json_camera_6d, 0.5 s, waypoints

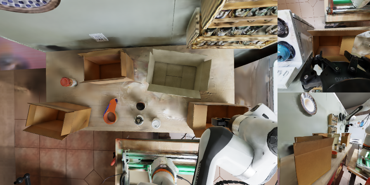R 376 118 725, 15 1 99, -99 -2 15, 88. Camera 1062, -14 -1 -99
{"arm": {"position": [0.376, 0.118, 0.725], "rotation": [-0.026, 1.000, -0.008, -0.988, -0.024, 0.150], "gripper": 0.088}}

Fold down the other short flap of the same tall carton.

{"arm": {"position": [0.436, 0.120, 0.758], "rotation": [-0.030, 0.999, -0.010, -0.990, -0.028, 0.138], "gripper": 0.088}}
